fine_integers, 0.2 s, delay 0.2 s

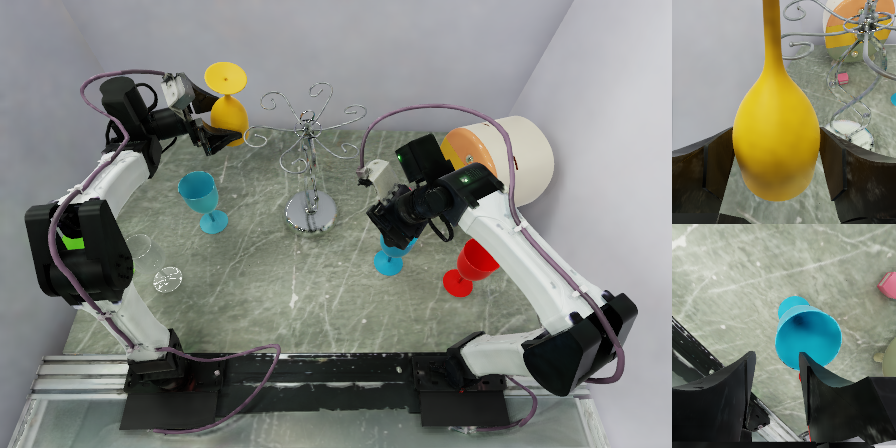R 246 -151 212, 30 37 -88, 82 -58 4, 43. L 476 200 298, 41 -91 0, -89 -40 -21, 80. Camera -124 -4 854, 52 -4 -86, -1 -100 4
24560,-15135,21230,-25446,-13328,-6662,4296,47594,19960,29770,14443,-11657,16569,8038

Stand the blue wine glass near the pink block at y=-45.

24260,-15660,20847,-25501,-13324,-5960,4310,47301,19617,28725,14475,-11704,15963,3944
